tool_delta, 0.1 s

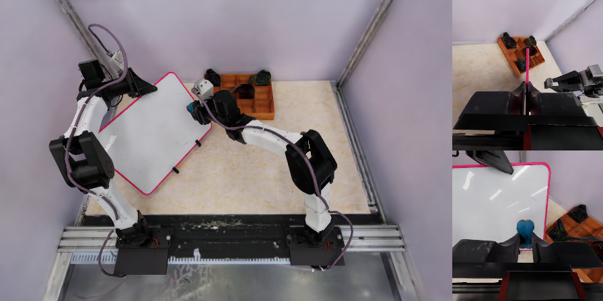R -139 659 543, -76 23 60, 62 2 78, 26. L -296 604 614, 74 25 63, 62 -61 -49, 6. Camera 860, -3 87 49, 100 3 0

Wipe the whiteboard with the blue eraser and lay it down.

R510497491500500498478 L503496500502501501494
